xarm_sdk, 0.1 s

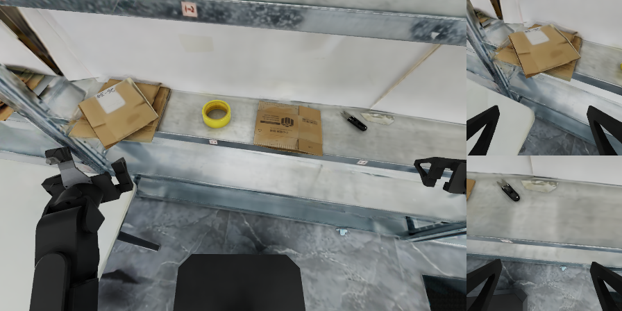R 445 -475 116, 72 -7 -69, -10 -100 0, 99. L 428 333 138, 86 24 -45, 27 -96 0, 99. Base. Camera 217 23 565, 49 1 -87, 0 -100 0
right.set_servo_cartesian([445.3, -475.0, 115.7, 179.9, -46.6, -5.6])
right.set_gripper_position(843)
left.set_servo_cartesian([427.7, 333.0, 138.3, -179.9, -63.2, 15.5])
left.set_gripper_position(844)
base.move(0.0, 0.0, 0.0)

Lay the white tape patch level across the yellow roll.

right.set_servo_cartesian([445.4, -474.9, 115.5, 180.0, -46.7, -5.6])
left.set_servo_cartesian([427.8, 333.0, 138.4, -179.9, -63.2, 15.5])
left.set_gripper_position(843)
base.move(10.2, -0.5, 0.2)
